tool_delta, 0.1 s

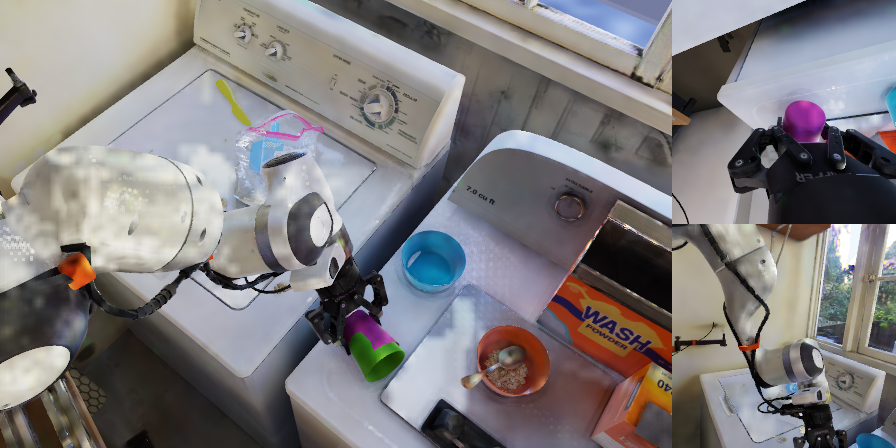R 44 890 346, 34 82 -46, 82 -2 58, 64. Camera 934, 0 84 54, 100 0 0

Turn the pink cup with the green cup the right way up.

R511504511499499495461
